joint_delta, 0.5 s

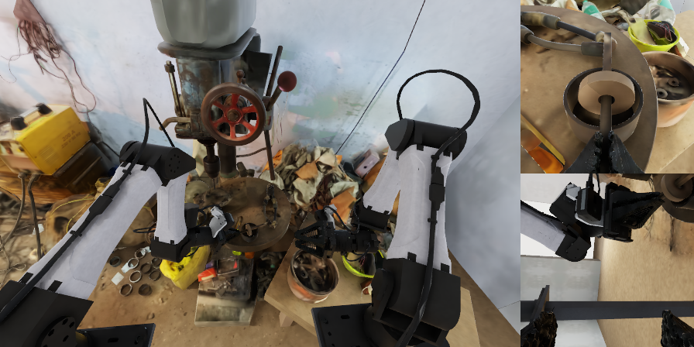R joints -26 154 56 -48 -72 -66, 229 -175 411, 21 96 -19, 11 -21 -97, 61. L joints -17 170 55 78 48 29, 325 4 310, 29 -88 -39, -95 -32 2, 6. Camera -63 -8 915, 75 -11 -65, -9 -99 6

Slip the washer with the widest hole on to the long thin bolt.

R500500500502500501501 L499508506505501506494
